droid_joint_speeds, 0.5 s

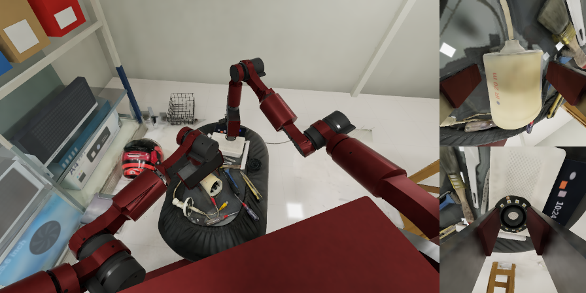R joints 163 -83 -118 -38 31 106 -59, 663 -297 91, 0 0 -100, 94 -34 0, 32. L joints -123 -134 132 -41 -1 81 -76, 510 -144 37, 6 -22 -97, 31 -92 23, 86. Torso joints 231. Base. Head -20 49. Camera 90 -22 730, 62 -24 -75, -34 -94 2

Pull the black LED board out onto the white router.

[-0.11, -0.05, 0.15, 0.11, -0.19, -0.17, -0.10, 1.00, 0.03, 0.01, 0.02, -0.28, 0.02, 0.23, 0.00, 0.07, 0.000, 0.000, 0.000, 0.000, 0.00, 0.00]
